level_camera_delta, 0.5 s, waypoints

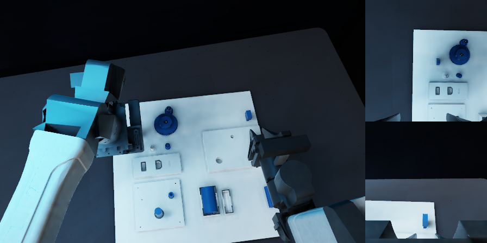R 185 712 299, -14 15 98, 99 -1 15, 28. L -135 618 218, -4 94 35, 99 0 13, 73. Camera 769, 0 91 42, 100 0 0

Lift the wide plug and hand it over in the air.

R496506523504500502499
